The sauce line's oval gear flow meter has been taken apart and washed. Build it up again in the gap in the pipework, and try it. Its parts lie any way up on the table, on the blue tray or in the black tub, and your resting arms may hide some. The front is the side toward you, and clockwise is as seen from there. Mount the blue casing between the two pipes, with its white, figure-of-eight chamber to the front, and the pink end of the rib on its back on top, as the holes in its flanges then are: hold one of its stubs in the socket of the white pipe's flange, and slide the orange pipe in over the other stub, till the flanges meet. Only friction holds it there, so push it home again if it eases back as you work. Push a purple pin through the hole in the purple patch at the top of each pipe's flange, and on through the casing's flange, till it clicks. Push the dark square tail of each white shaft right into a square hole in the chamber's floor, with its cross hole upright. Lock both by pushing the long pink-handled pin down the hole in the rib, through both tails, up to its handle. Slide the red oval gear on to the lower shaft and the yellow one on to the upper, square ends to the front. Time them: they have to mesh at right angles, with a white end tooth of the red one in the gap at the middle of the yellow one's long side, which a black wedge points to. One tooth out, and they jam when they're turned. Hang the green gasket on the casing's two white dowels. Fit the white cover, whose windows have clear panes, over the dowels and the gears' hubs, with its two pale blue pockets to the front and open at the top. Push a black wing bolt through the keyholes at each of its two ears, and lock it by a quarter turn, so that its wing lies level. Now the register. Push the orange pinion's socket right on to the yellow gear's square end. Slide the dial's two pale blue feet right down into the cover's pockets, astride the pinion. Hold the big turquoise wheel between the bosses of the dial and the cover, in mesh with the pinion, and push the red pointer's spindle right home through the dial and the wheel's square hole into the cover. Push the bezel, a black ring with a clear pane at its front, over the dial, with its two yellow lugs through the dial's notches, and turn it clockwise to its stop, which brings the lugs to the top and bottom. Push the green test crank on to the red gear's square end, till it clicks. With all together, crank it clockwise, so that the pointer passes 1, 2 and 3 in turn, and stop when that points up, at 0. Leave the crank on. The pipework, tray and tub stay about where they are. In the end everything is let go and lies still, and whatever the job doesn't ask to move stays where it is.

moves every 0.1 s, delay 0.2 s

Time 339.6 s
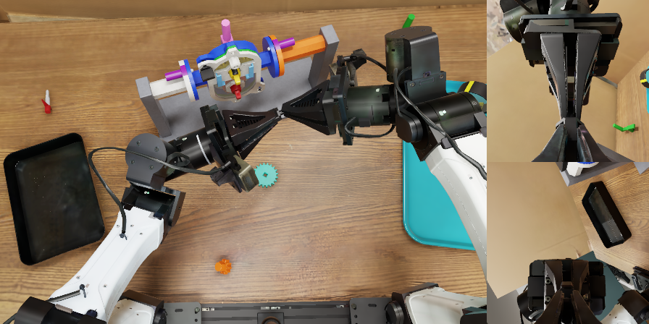C571 R515645319407535512528589464007 L512645316593485535528589463008

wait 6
R500501501500500500517
R500501501500500500517
R500501501500500500513
hold
R502499500
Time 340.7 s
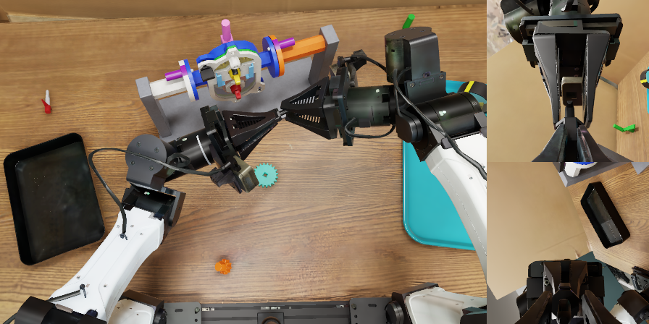C571 R515645319407535513529588463023 L512645316593485534528589464008

R505498499
R511495499
R516490499
R522484498503499502500
R527478499505499502500 L500497502
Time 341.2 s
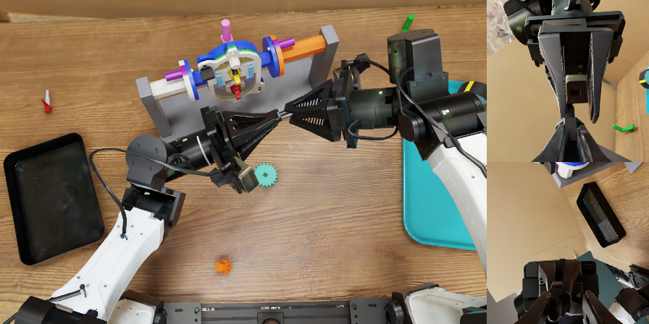C571 R517647318408537512530586460023 L512645315593486534527589463008

R524478500507498502500 L502499508497494496492
R518478502509496503500 L504501512493491493492
R508483503509495504500 L508509520484484486492
R502488505508496504500 L511520527475479481492
R499494515511496504500 L508529532468475475492
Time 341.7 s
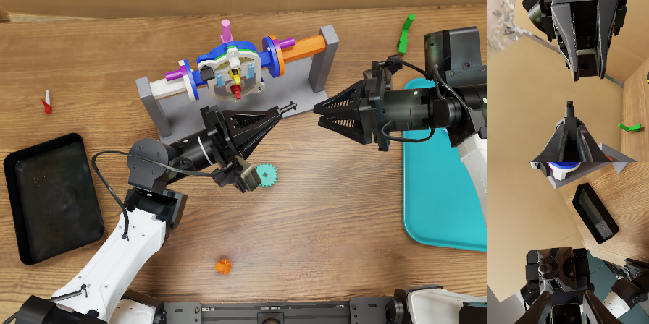C571 R527643316409540513531585456023 L512644316591483537531588465008

R501499525515497504500 L501532533466471472492
R505512546526496504500 L492534528466469469492
R509526558533496503500 L485536523467468467492
R514539561536495501500 L477540516469468465492
R517545558538495500500 L472543509470468465492
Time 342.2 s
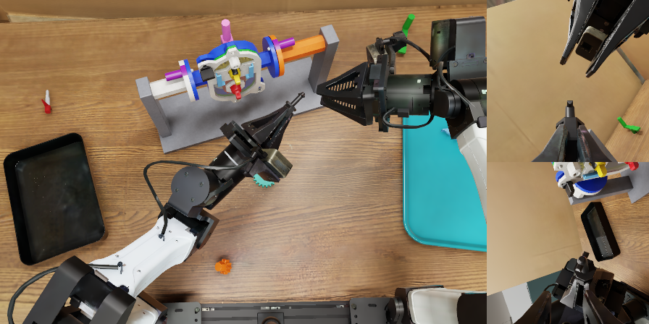C571 R529642324408534519530593478023 L518650322572473564564563456008

R519544550541494498500 L473550513472467468492
R520545542542494497500 L476552518475465471492
R522545532543495495500 L485560532479463478492
R523546525542495493500 L495558542484462483492
R523547516541496492500 L499561542488462487492
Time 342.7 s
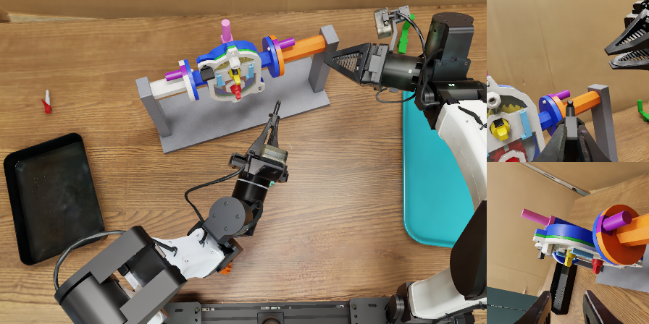C571 R537660352408519535533584542023 L512668326526481595596516476008

R523546510543496490500 L500567535490464490492
R522547502541497489500 L495562528493469492492
R521547498541499488500 L491554525495473494492
R517546498540502486500 L490534520497482495492
R514546500538506485500 L492519517499490497492
